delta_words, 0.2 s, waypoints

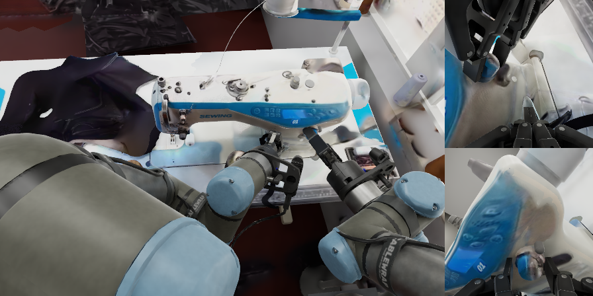R 247 638 371, -37 21 90, 58 81 5, 43. L 173 681 353, 49 64 59, -12 72 -68, 0. Camera 764, 3 89 46, 100 -4 0

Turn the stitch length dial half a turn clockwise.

R left 1 up 1 tipnear 1 tipleft 19 close 1 L left 1 down 3 tipnear 1 cw 1 tipleft 1 close 1
